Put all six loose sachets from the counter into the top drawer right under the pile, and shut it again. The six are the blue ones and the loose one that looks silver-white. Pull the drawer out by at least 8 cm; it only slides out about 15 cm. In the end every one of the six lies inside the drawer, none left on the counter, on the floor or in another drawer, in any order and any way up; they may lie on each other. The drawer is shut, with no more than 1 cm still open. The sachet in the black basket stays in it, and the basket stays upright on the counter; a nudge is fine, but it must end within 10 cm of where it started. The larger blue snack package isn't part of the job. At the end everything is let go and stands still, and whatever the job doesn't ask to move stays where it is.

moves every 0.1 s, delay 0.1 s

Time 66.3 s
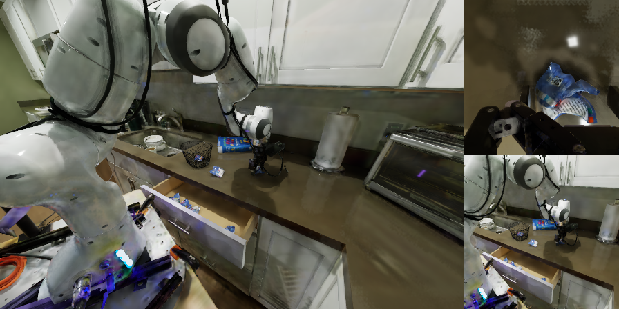C526 R538611418500600500434500425082e476478342

hold
hold
hold
hold
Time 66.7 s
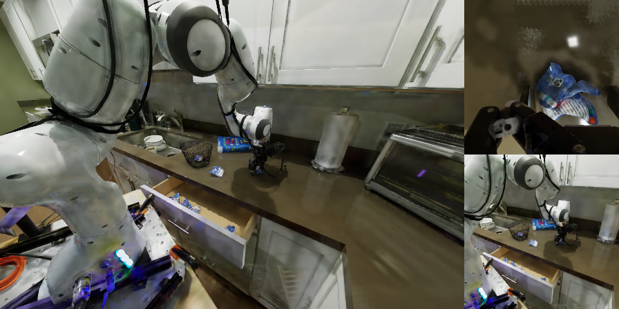C526 R538611419500600500434500425082e476478342

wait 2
R500500500500500500460
R500500500500500500460
R500500500500500500460
R500500500500500500460
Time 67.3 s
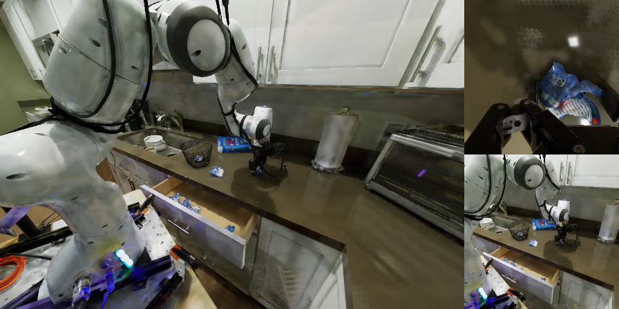C526 R538611419500600500434500425066e476478342

R499501499499500501460
R499501499499500501460
R499501499500500501460
hold
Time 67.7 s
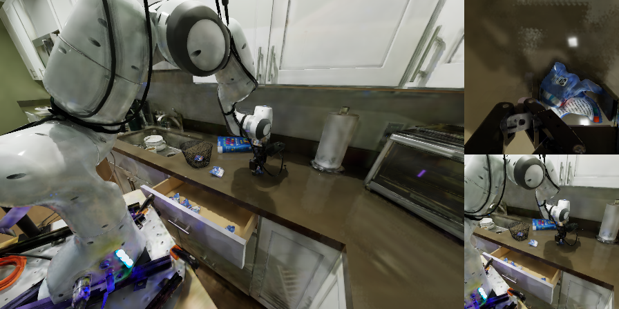C526 R538611419500600500434500425063e476478342

hold
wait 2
R497488498500502500490
R494475495500505500490
R485468488500511500490
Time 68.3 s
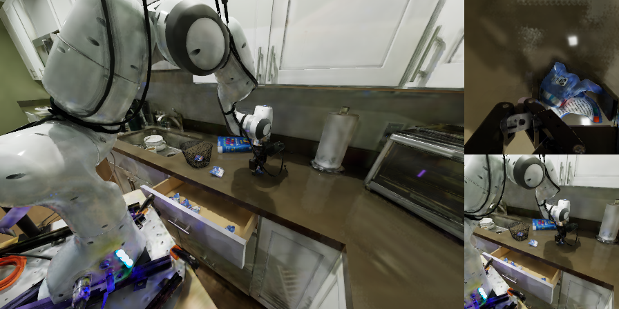C526 R537609418500600500432500427063e475476341

R478473482500516500490
R473485479500518500490
R474488479500519500490
R473492478500518500490
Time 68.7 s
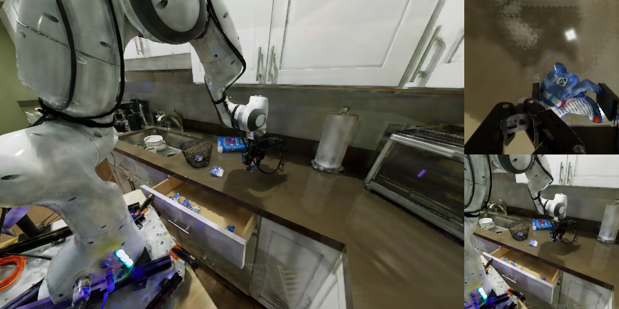C526 R529600411499600499416499445063e465466337

R473495478501517499490
R473499478501517499490
R473499478501516500490
R473498478500516500490
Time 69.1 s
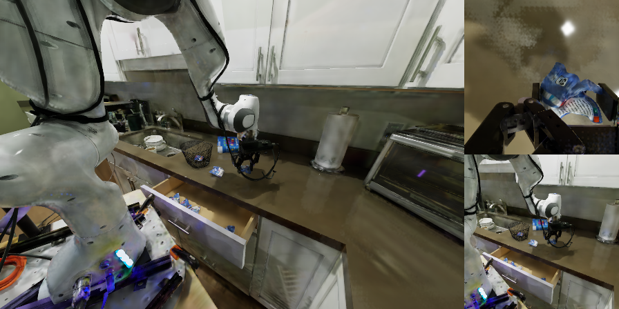C526 R517599401499600500405499469063e455459335

R473499478500517499490
R473499478500517499490
R473499478501516500490
R473499478501516500490
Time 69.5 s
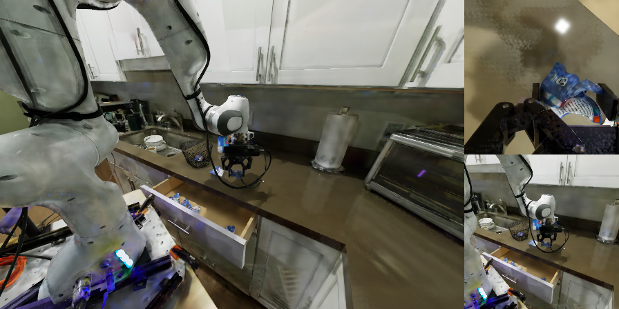C526 R506599392499600499400499494063e444454333

R473499478500516499490
R472499478500516499490
R473499479500517499490
R473500479501517499490
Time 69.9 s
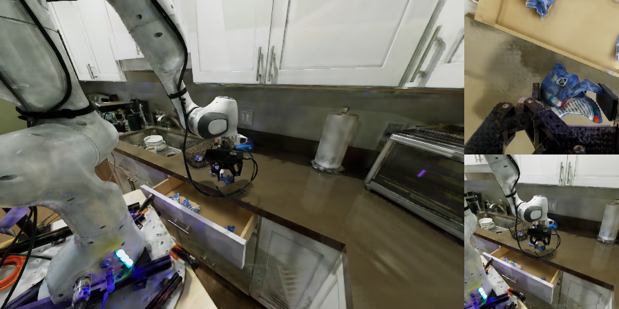C526 R495599382499600500402499519063e432450331

R473501479500516499490
R472507481500515500490
R473512484500514500490
R477521491501510499490
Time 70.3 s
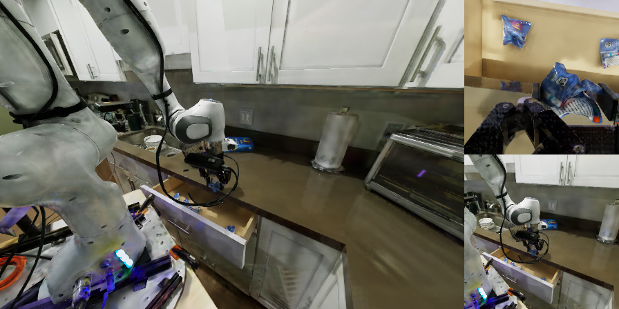C526 R483601373499600499409499542063e423449329

R481526495501507499490
R485531502501504500490
R490533504
R493533506
